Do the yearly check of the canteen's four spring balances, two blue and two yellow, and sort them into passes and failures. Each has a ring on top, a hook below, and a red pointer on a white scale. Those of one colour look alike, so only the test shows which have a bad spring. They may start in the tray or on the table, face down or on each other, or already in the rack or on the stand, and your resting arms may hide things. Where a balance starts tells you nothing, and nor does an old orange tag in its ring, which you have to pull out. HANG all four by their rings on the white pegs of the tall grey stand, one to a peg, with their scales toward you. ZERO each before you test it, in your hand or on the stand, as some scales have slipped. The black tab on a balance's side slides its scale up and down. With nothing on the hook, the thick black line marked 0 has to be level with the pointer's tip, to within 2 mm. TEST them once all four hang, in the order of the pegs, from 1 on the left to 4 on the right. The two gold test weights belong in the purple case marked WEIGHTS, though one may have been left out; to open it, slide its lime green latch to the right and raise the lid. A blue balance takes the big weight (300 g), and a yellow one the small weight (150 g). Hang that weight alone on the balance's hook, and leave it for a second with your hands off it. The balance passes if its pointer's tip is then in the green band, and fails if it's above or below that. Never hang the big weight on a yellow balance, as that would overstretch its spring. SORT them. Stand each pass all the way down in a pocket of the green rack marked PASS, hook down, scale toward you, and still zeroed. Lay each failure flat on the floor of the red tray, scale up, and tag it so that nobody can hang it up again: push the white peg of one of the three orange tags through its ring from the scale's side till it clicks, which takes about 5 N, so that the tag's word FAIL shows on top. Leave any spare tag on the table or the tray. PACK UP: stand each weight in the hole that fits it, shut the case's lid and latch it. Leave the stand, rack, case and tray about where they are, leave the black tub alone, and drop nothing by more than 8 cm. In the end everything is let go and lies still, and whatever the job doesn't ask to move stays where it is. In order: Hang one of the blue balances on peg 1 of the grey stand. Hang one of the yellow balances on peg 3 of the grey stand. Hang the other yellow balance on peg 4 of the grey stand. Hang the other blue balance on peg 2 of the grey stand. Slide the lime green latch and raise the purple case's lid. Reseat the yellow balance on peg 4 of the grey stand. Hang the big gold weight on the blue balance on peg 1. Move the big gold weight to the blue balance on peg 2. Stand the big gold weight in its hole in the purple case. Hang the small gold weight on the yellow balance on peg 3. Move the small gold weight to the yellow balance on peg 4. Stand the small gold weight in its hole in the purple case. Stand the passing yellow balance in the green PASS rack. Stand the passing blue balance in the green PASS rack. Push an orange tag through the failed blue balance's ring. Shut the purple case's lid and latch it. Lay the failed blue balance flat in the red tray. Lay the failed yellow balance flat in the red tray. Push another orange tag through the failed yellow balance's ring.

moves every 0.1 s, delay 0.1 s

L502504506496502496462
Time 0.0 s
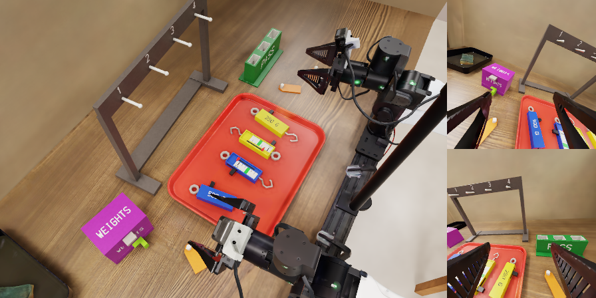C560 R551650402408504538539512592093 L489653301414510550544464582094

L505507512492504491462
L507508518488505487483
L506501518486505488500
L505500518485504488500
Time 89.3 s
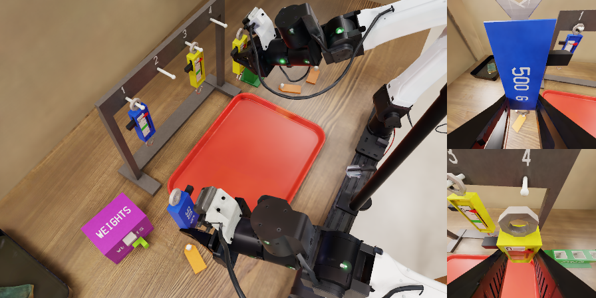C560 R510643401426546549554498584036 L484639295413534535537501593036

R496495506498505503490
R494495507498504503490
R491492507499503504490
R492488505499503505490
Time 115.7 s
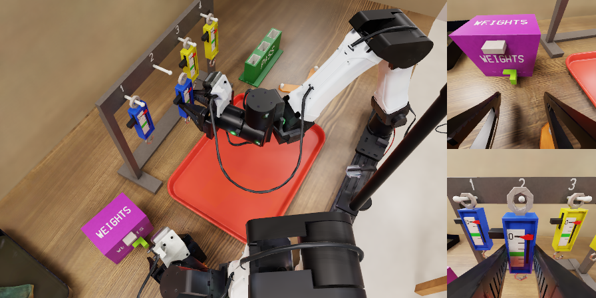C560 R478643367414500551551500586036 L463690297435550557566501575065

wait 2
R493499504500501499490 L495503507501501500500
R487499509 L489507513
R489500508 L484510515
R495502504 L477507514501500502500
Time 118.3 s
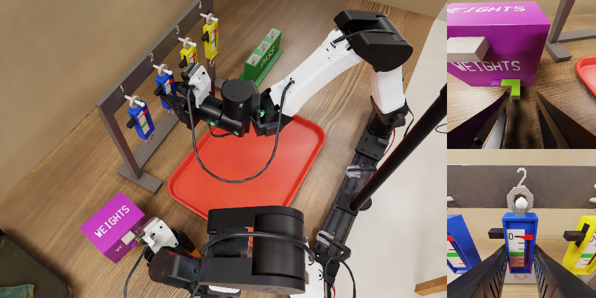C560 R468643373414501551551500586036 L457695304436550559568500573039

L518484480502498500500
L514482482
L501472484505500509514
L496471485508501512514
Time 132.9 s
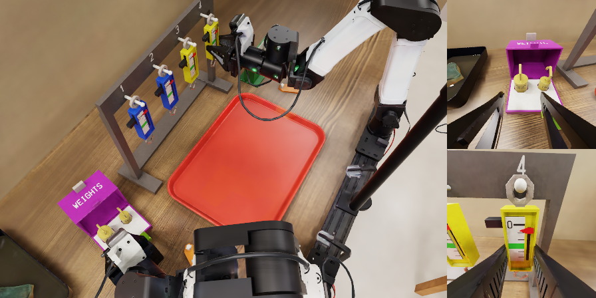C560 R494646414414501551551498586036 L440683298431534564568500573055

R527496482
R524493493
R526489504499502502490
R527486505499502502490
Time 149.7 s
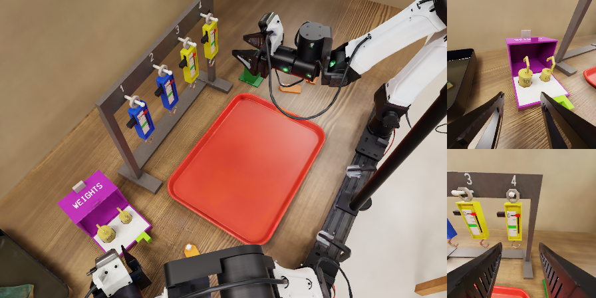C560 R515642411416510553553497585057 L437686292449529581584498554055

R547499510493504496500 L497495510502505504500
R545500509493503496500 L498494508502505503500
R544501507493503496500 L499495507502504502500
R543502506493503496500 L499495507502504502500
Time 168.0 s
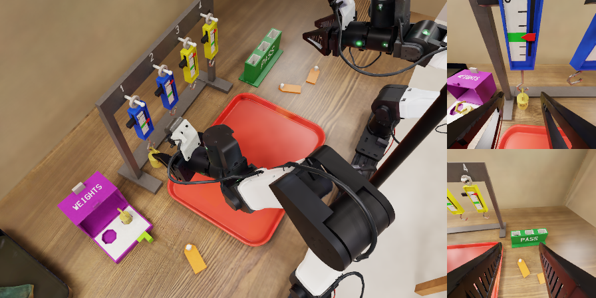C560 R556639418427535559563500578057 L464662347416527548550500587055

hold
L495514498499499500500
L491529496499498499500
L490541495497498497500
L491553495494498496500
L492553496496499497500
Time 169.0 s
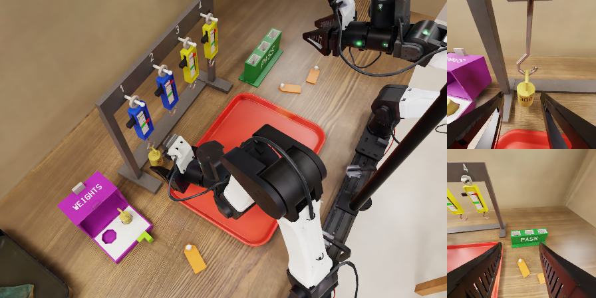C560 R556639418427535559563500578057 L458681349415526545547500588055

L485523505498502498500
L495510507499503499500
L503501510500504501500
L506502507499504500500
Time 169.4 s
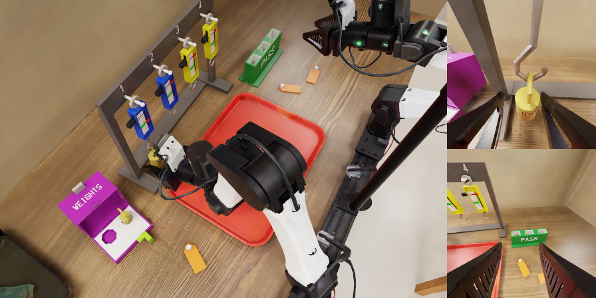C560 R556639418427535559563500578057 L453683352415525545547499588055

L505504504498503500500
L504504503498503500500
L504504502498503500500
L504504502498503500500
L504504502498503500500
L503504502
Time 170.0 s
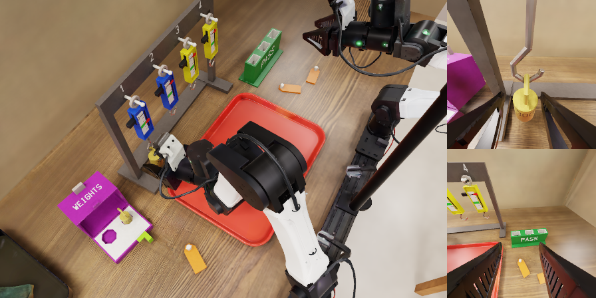C560 R556639418427535559563500578057 L454683352415525546548499588055

L503504501
L503504500499501499495
L502504499499500499495
L502504499500500499494
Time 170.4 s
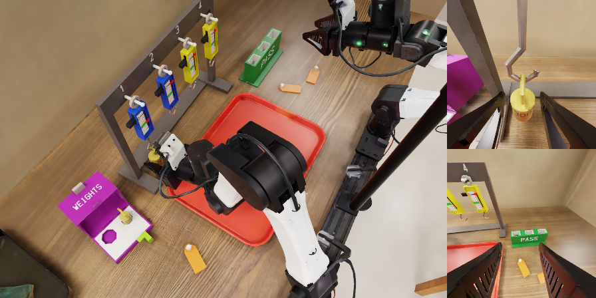C560 R556639418427535559563500578057 L454683353416525548549500587052

L501504498500500499494
L501504498499500499494
L501505498499499499494
L501505498499499499494
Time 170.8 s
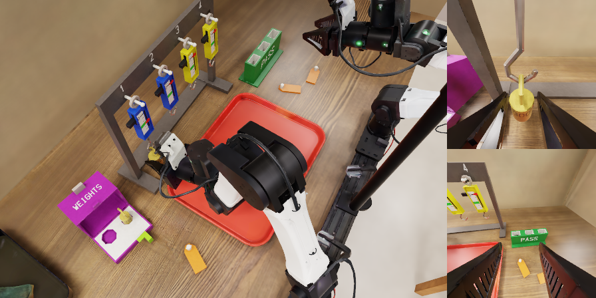C560 R556639418427535559563500578057 L454683353416525548550500587044

L501504498499499499494
L501504498499499499494
L501504498499499499494
L500504498500500499494
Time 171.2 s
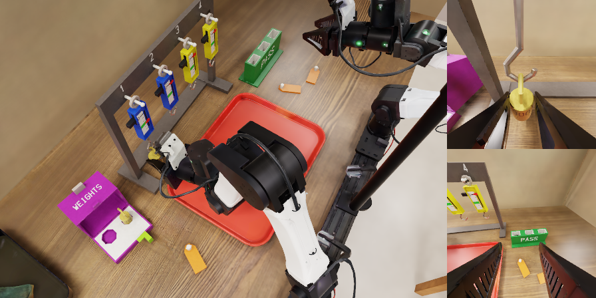C560 R556639418427535559563500578057 L455683353416525548550500587035

L500503499500500499494
L500503499500500499494
L500501499500500500495
L500501499500500500495
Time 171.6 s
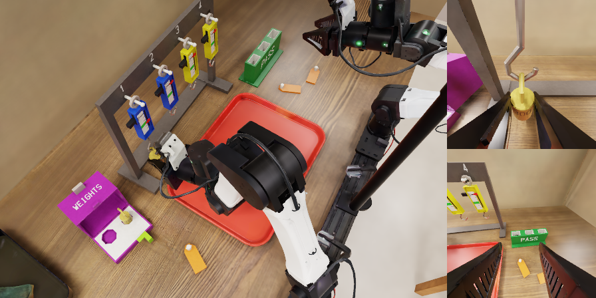C560 R556639418427535559563500578057 L455684353416525548550500587032

L499484500501500501507
L498467500503500502500
L503454506503501503500
L506443513506502505500
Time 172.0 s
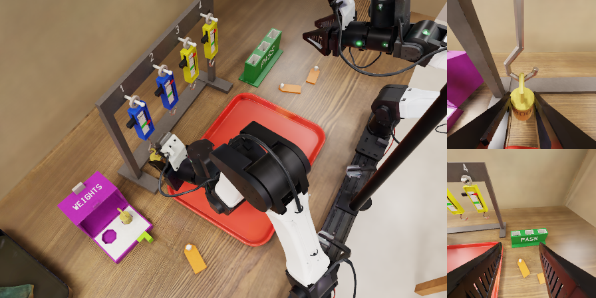C560 R556639418427535559563500578057 L456684352417530547550502587032

L506445515507502505500
L504448514507501506500
L497457507507499506500
L492463504507498506500
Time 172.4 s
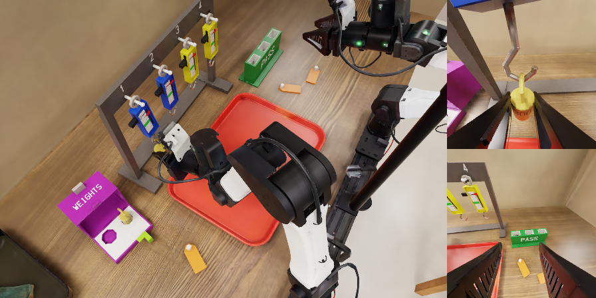C560 R556639418427535559563500578057 L459678355419532550553502585032

L489468501507497506500
L488470500507496506500
L488472500506496505500
L487474499506496505500
L488473500506497505500
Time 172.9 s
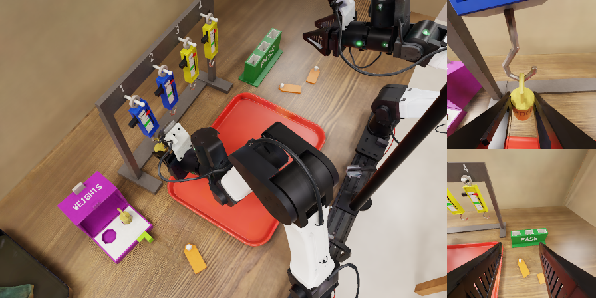C560 R556639418427535559563500578057 L459678355419532549553502585032

L488473501506497505500
L489473501506497505500
L489473502506497506500
L489473502506497506500
L489473502506497506500
L490473502506498505500
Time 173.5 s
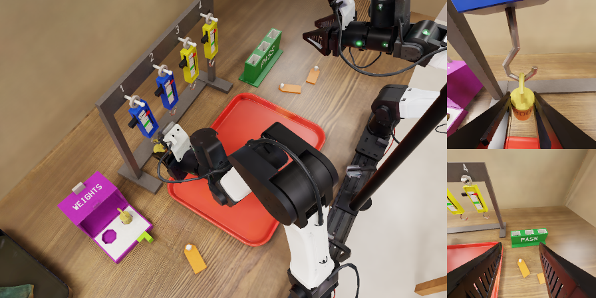C560 R556639418427535559563500578057 L459677354419532548552502585032

L492475503505498505500
L494478503505499504500
L496484503504499503500
L499492501
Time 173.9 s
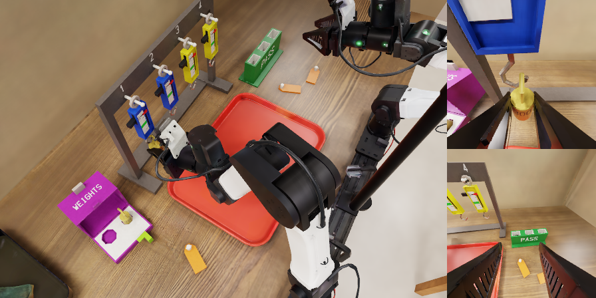C560 R556639418427535559563500578057 L456671355417527548550501586032

hold
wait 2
L503500507
L505500513
L505500516
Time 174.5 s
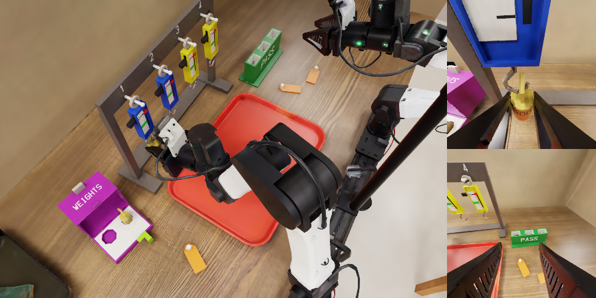C560 R556639418427535559563500578057 L456670355416525548549500587032

L508504519
L507508513
L504510508
L507512502497500498500
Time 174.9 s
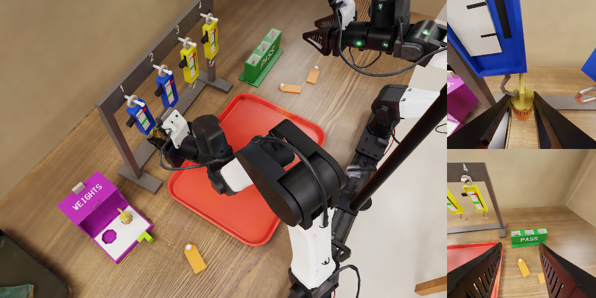C560 R556639418427535559563500578057 L457668359416523548549499587032

L512513500497500498500
L515513500497501498500
L516514498497501498500
L515513496497501498500
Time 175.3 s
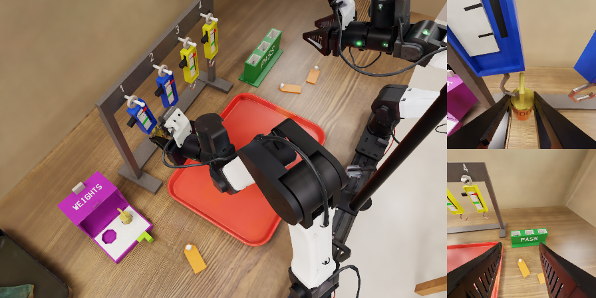C560 R556639418427535559563500578057 L459668360416524548549499587032

L515510495497500498500
L516510495497501498500
L516509495497501498500
L514510495497501498500
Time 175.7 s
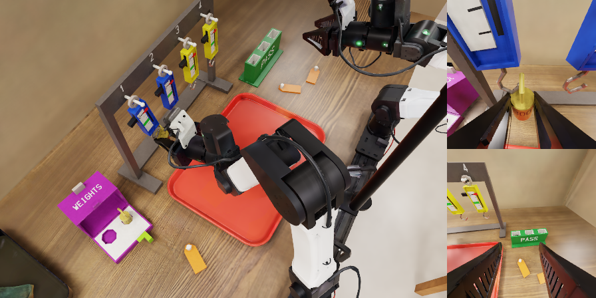C560 R556639418427535559563500578057 L462669359416524548549499587032

L511510496
L509510497497501499500
L508510497
L508510497497501499500
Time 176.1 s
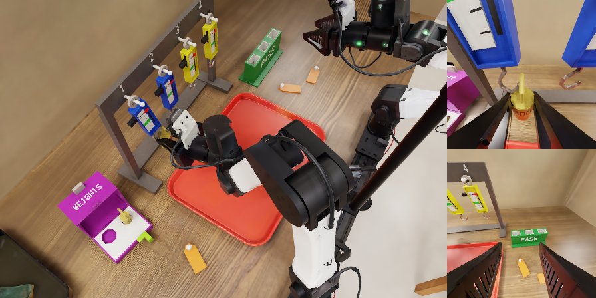C560 R556639418427535559563500578057 L463668359416524548549499587032

L508510497497501498500
L506509498
L504506499
L502505499
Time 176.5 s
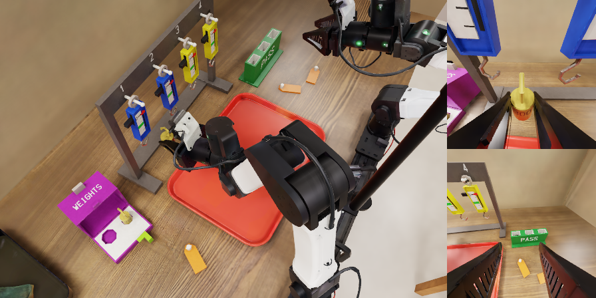C560 R556639418427535559563500578057 L464670358416525548550500587032

L501504499
L501503499
hold
hold
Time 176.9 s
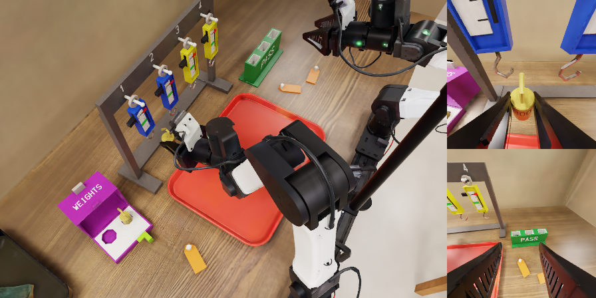C560 R556639418427535559563500578057 L465671358416526548550500587032

hold
hold
hold
hold
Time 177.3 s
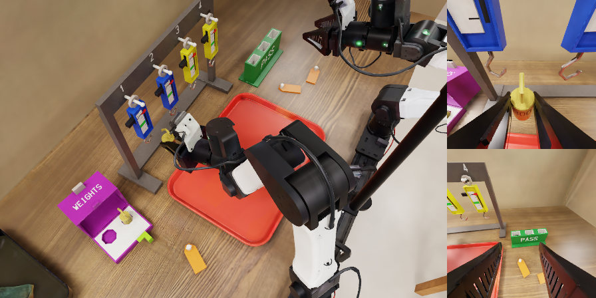C560 R556639418427535559563500578057 L465671358416526548550500587032

hold
hold
hold
hold
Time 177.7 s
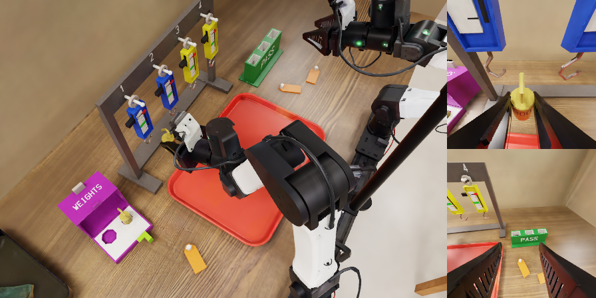C560 R556639418427535559563500578057 L465671358416527548550500587032

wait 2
L511500498
L522501495
L524501509500498500500
L518499525501496500500
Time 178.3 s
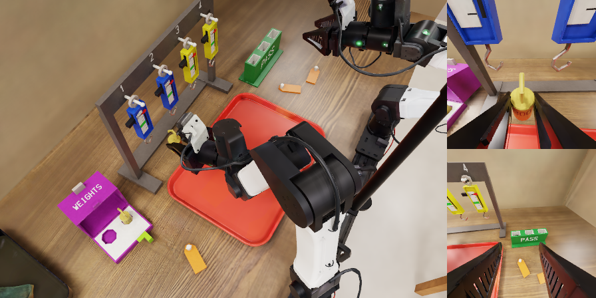C560 R556639418427535559563500578057 L471672358417528549551501586032

L510498530502495500500
L502496537503493501500
L499502538501492500500
L499507538500492500500
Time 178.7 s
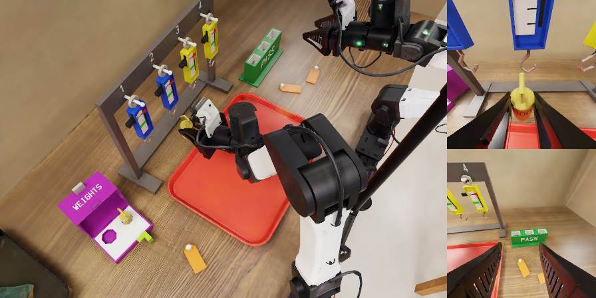C560 R556639418427535559563500578057 L476670368417527548550501586032

L493505534501493500500
L488504528501493500500
L485504522501493500500
L487505519501494500500
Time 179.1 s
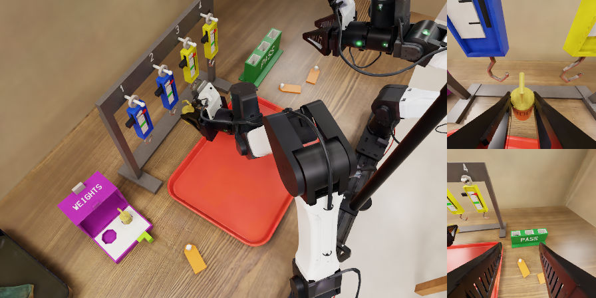C560 R556639418427535559563500578057 L476670379415528545547500588032

L489506516500495500500
L491506508500497500500
L491506502
L490506498
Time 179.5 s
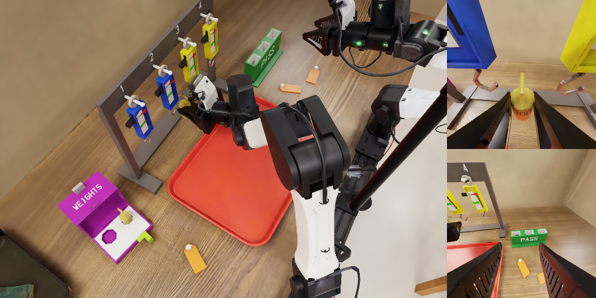C560 R556639418427535559563500578057 L474670383414528542544500590032

L490505496
L490505494
L490505493
L491506494
L494505496
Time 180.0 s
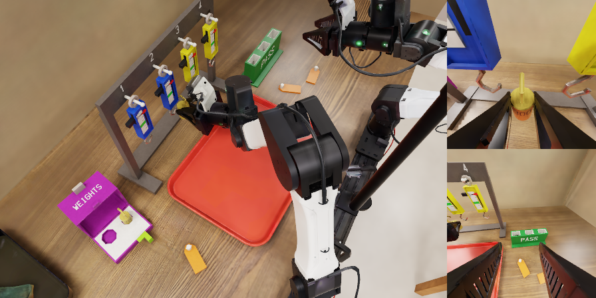C560 R556639418427535559563500578057 L473670382413528542543499590032

L495503498
L495503498
L495503498
L495503498
L497504499
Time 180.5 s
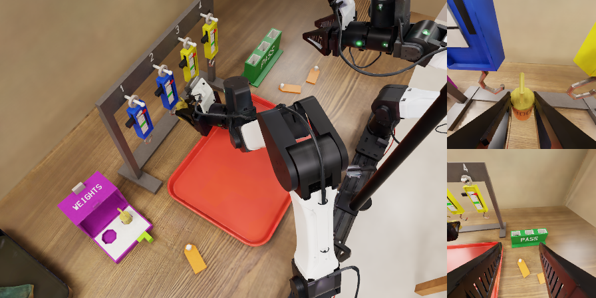C560 R556639418427535559563500578057 L472670381413527542543499590032

L499504500
L500504501
L500504500
L500504500
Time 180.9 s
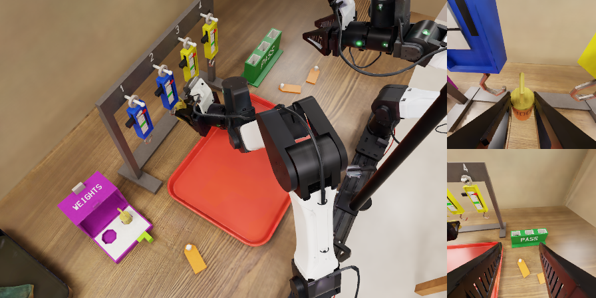C560 R556639418427535559563500578057 L471670381413527542543499590032

L500504500
L500504500
L500504500
L500503500
L500502500
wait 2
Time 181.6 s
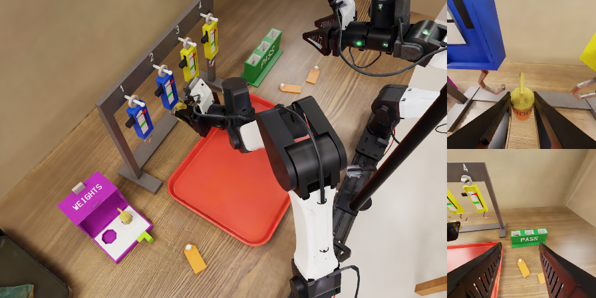C560 R556639418427535559563500578057 L471671381413528542543500590032

hold
L496500492
L492500484499499500500
L489500479
L489495479
L494488489
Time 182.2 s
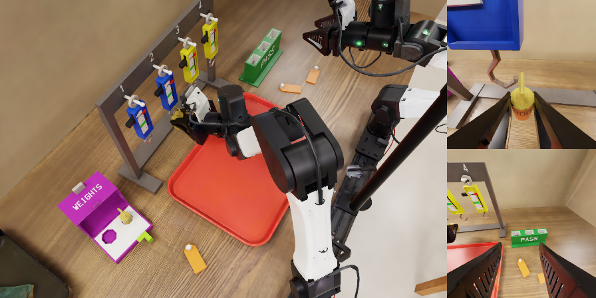C560 R556639418427535559563500578057 L468675376413530539542502591032

L498483497503501502500
L501487502505501502500
L501495503505501502500
L501497501503501501500
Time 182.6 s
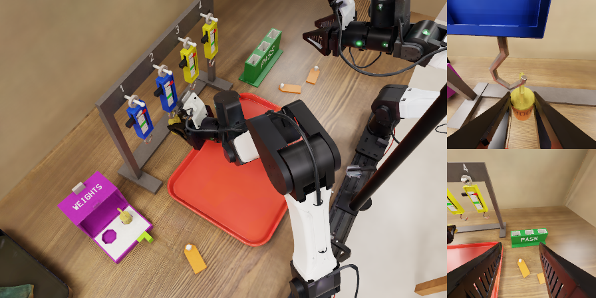C560 R556639418427535559563500578057 L467675374413529539542502591032

L502508500
L503515500
L503517500
L503515500
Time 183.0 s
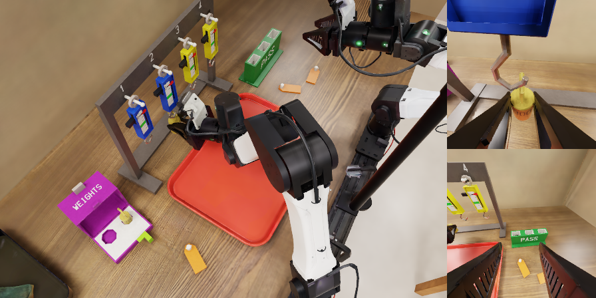C560 R556639418427535559563500578057 L467676374413528540542500591032

L502511500
L502509501
L503510500
L503511500
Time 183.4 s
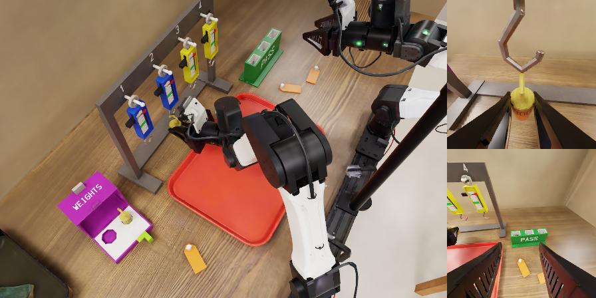C560 R556639418427535559563500578057 L467680374413528540542500591032

L503509500
L503506501
L503503501
L502501501
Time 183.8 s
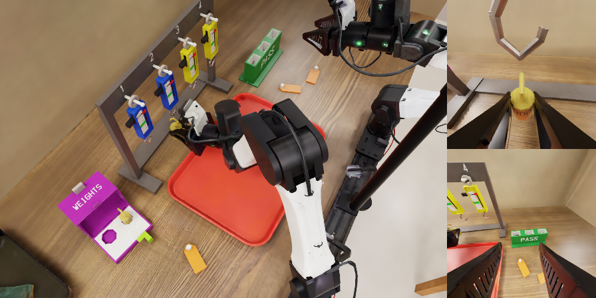C560 R556639418427535559563500578057 L467683374413528540542501591032

L502500501
L503500501
L502501501
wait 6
L504497510502500501500
L508494521
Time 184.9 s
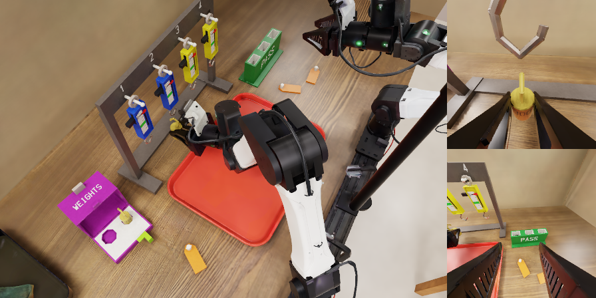C560 R556639418427535559563500578057 L467683374413528540542501591032

L514489524503500501500
L519482523505499502500
L521475513505498502500
L521470505504497501500
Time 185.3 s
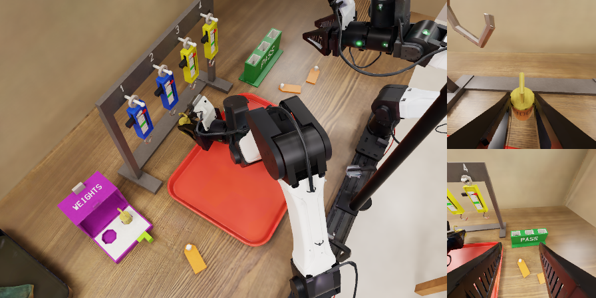C560 R556639418427535559563500578057 L474684380415529543545501589032

L503458509503497502500
L486445515505497502500
L480447513507497503500
L481452506509497504500
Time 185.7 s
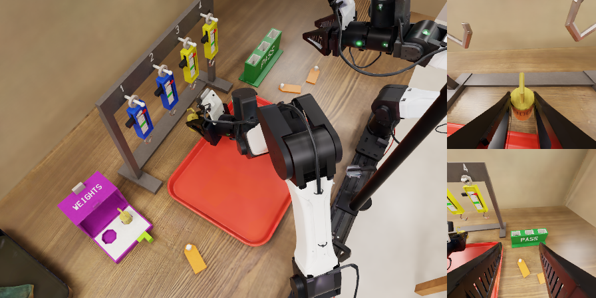C560 R556639418427535559563500578057 L477681383416533542546505589032

L485461499507498504500
L488467498506499503500
L490468497505499503500
L491469496505499503500
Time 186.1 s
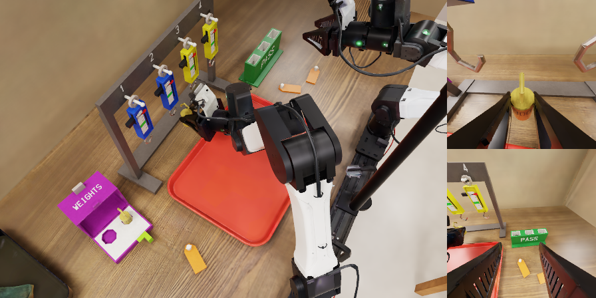C560 R556639418427535559563500578057 L474678382415532542545503589032

L493471496505499503500
L494474497504499503500
L495476498504500502500
L495475499504500502500
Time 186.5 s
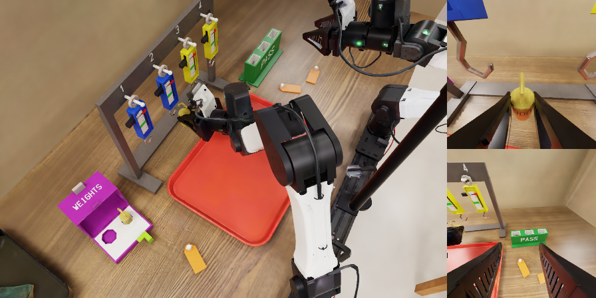C560 R556639418427535559563500578057 L473677381415531542545503589032

L495475499504499502500
L496475499504499503500
L496479499504499502500
L497488499
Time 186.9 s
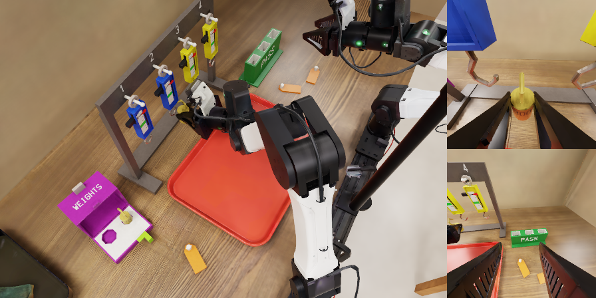C560 R556639418427535559563500578057 L472673381415529543545501589032

L498496499
hold
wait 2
L495501492
L490501483499499501500
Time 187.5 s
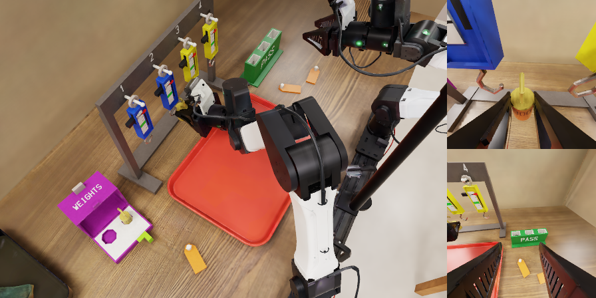C560 R556639418427535559563500578057 L472671381414528543545500589032

L487502478
L488500479
L494499490
L500499498
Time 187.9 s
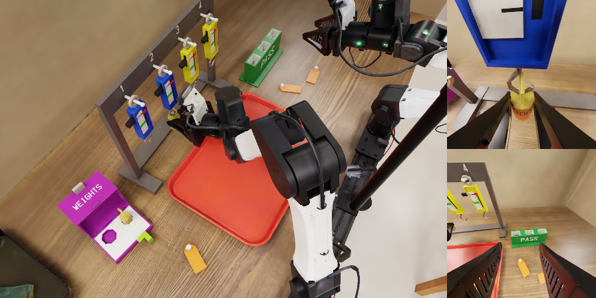C560 R556639418427535559563500578057 L467671374412528540542501591032

L503507503501503500500
L504515503
L503516503
L503526502498502498500
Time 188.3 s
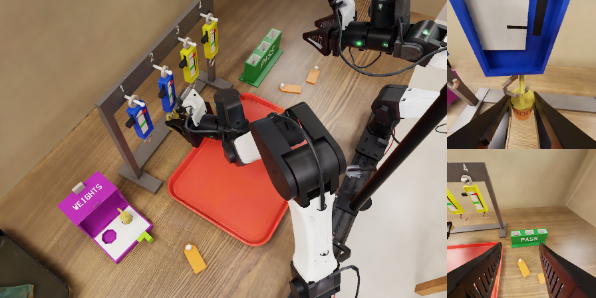C560 R556639418427535559563500578057 L466670373412525541542499591032

L504534501496502497500
L504537501496502497500
L504535501496502497500
L504532501496502497500
